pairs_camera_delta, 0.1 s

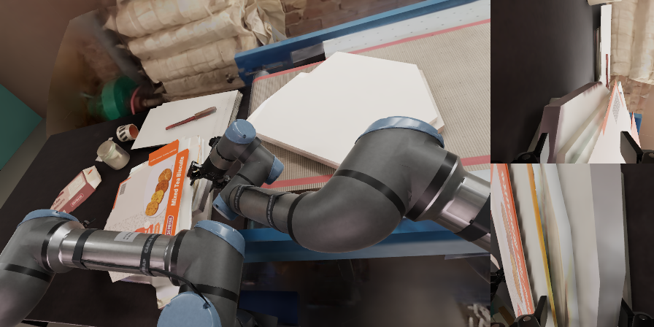R -153 79 1005, -47 54 70, 88 39 29, 65. L -607 256 1199, 53 -56 64, -23 -82 -53, 69. Camera 899, -35 -59 -73

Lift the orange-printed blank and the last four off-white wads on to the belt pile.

R: rotation rx=+0.0 ry=+0.0 rz=+0.1 grip=-39 | L: position x=+3 y=+4 z=+6 rotation rx=+0.1 ry=+0.0 rz=+0.2 grip=+1
